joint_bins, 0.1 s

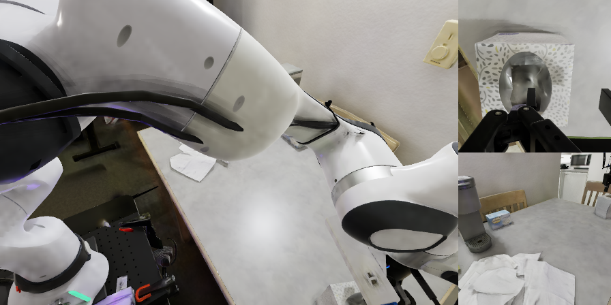R joints -39 30 2 -95 -1 125 -12, 536 -410 181, -1 0 -100, 44 90 0, 64. Camera 217 -400 686, 41 62 -67, 84 -54 0

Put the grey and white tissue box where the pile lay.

128 128 128 128 128 128 128 186
